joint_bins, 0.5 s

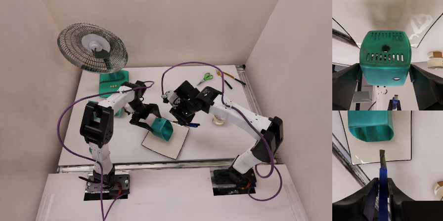R joints 47 88 84 -60 -6 -10, 220 -53 204, 22 40 -89, 85 -52 -2, 13. L joints -23 108 82 -67 26 -84, 266 77 118, -21 -37 -90, 87 -49 0, 77. Camera -210 42 964, 55 -3 -84, -5 -100 0

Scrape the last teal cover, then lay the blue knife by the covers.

130 128 114 153 107 109 0 166 105 109 118 127 135 169
